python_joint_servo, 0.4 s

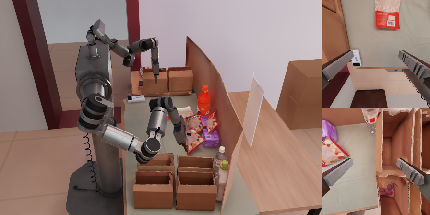R joints 153 -78 22 93 43 -102 -101, 463 -302 264, 34 -7 -94, -22 -98 -1, 78. L joints -127 -60 132 -114 -52 115 -54, 385 431 282, 1 -2 -100, -1 -100 2, 78. Camera 154 -1491 1347, 12 82 -56, 99 -14 0
right.servo_j([2.677, -1.354, 0.389, 1.621, 0.750, -1.783, -1.755])
right.gripper.move(0.078)
left.servo_j([-2.218, -1.040, 2.297, -1.994, -0.910, 2.013, -0.950])
left.gripper.move(0.078)

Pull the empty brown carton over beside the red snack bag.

right.servo_j([2.490, -1.347, 0.259, 1.431, 0.589, -1.480, -1.764])
